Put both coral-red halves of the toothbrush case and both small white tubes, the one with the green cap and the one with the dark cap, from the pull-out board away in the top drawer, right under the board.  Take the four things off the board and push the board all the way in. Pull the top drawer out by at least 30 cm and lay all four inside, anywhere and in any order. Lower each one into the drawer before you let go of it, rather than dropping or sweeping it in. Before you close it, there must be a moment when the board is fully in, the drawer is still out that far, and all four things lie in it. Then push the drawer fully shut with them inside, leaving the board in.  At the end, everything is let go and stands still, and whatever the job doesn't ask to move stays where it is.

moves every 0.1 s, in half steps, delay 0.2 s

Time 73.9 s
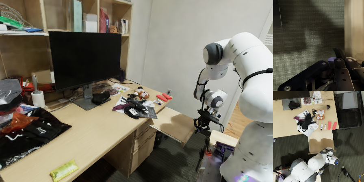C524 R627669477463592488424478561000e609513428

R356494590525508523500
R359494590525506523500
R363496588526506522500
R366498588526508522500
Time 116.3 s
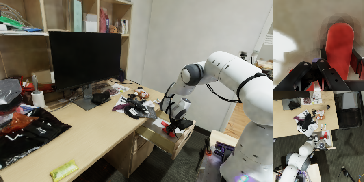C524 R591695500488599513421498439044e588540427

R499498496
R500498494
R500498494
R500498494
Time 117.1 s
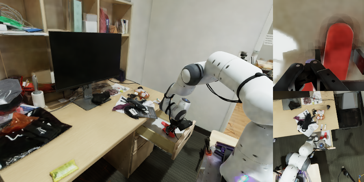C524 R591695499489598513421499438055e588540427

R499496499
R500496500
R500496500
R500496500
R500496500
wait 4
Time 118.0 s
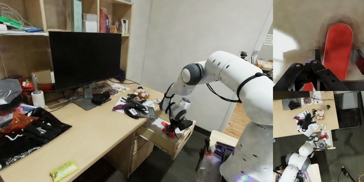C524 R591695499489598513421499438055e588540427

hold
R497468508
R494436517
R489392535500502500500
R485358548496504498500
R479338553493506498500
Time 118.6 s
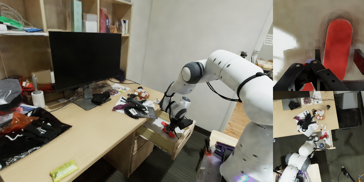C524 R591691501489598515421500438055e588537427

R473332553492506497500
R472336549490506495495
R473342545489508494495
R476348545489508494494
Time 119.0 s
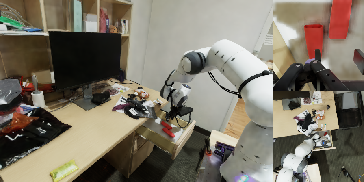C524 R587665514488598516420500440054e584521424

R476350547489508494500
R469356557489508494500
R459362567490510493500
R436394583492508494500
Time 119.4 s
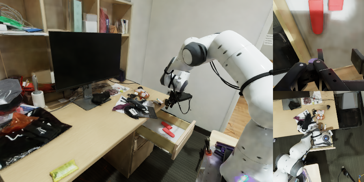C524 R583642523488598514418499442048e581511419

R415424594493506493500e495552518
R416470585493504490500
R427506574495502489500
R458530554495502489500
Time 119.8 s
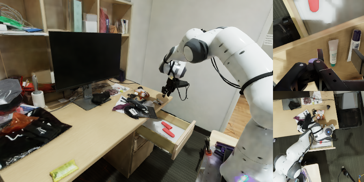C524 R571624534487598513417496444048e580509418

R481538535496502487500
R497534523495502489500
R500522514496502490500
R501514510496502490500
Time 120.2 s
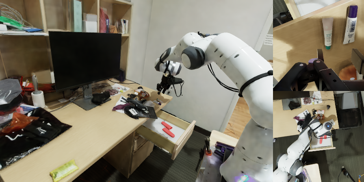C524 R566626539488598513417497445048e580515421

R498510507496502490500
R497506508497502491500
R493500510
R493496510
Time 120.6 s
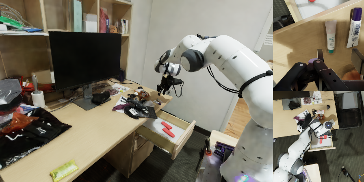C524 R567628539490599511416498445048e580518421

R493494507
R497494503
R499496499
hold
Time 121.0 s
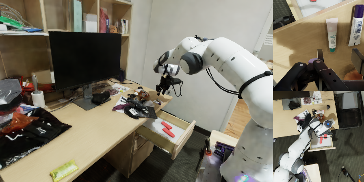C524 R566628541492599511416499446048e580520422

hold
R502500496
R502500496
R502500496
R502500496
R502500496
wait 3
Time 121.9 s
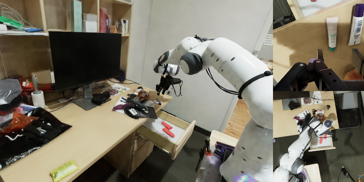C524 R566628541492599511416500446048e580520422

R499496499
R497496500
R497496500
R497518503501492501489
R496542507501484501489
R495562510501484501491
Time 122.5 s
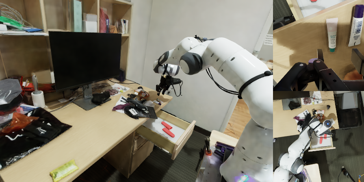C524 R566629541493599511416500445047e580521422

R493580515501488501500
R492576521503492503500
R492566529504494504500
R492550532507494504500
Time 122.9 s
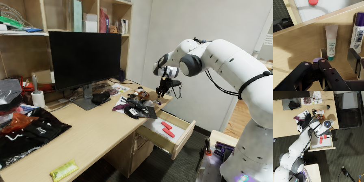C524 R566635538493599508419499442037e580523422

R491536534507496504500
R489524532506496506500
R488516528506496506500
R489514527506498506500
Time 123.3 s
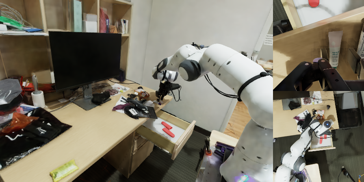C524 R567641539494599508420500440037e581529424

R491514522506498506500
R492514521506498506500
R492514521506498506500
R494512520504498504463
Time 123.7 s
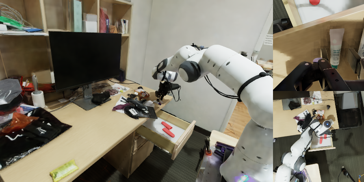C524 R566641540494599509420500440037e581530424

R494508517504498504463
R493502513503498503465
R493498507501498501475
R494500500500498500484
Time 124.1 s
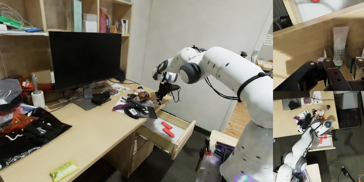C524 R566643542492599510420499440021e583532425

R497500497500500500485
R499500496500500500486
R500500494500500500486
R500500494
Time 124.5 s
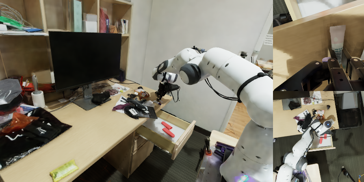C524 R565643543491599511420499439014e583533425

R502500496
R502500496
R502500496
R503478494
R504458493
R505444490
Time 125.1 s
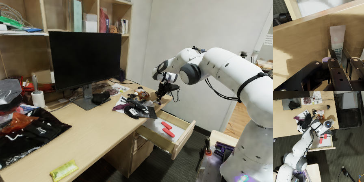C524 R565643543491599511421499439014e583533425

R506432489
R506442489
R507460487
R509476486
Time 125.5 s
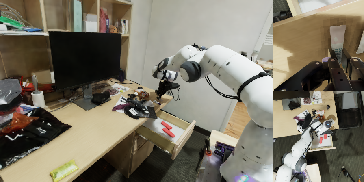C524 R564637544490599512421500439014e582530425

R512486486
R510488488
R509486489
R506484492
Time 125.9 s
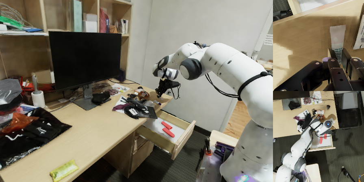C524 R565636543490599512420499439014e582527424

R503486492
R502492493
R502498493
R502502496
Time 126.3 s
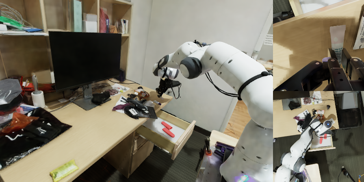C524 R565634543491599512420500440014e581526424

R501504499
hold
hold
hold
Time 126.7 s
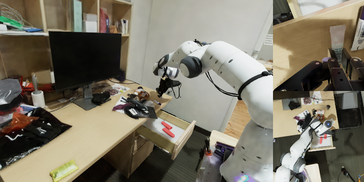C524 R566634542491599511420499440014e581524424

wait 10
R524496485
R548492466
R584496437
R608498411
R615518394
R611538381501502507490
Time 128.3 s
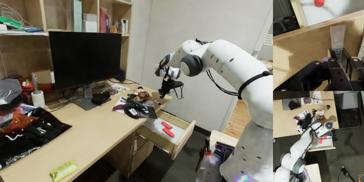C524 R575636538493599510421501438014e582521423

R595566382501502507490
R581588390501502507490
R569604401503502506490
R565612414504502504490
